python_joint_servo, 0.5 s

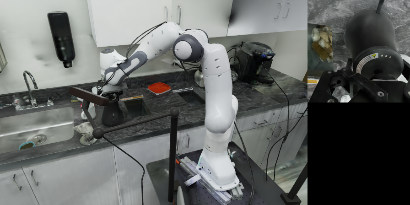R joints 41 17 2 -110 -11 136 42, 496 435 140, 20 3 -98, -11 99 0, 88. Camera -610 534 763, 82 -28 -50, -33 -95 0
arm.servo_j([0.710, 0.293, 0.043, -1.913, -0.195, 2.381, 0.735])
arm.gripper.move(0.088)

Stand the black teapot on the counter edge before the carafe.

arm.servo_j([0.710, 0.284, 0.043, -1.925, -0.194, 2.385, 0.731])
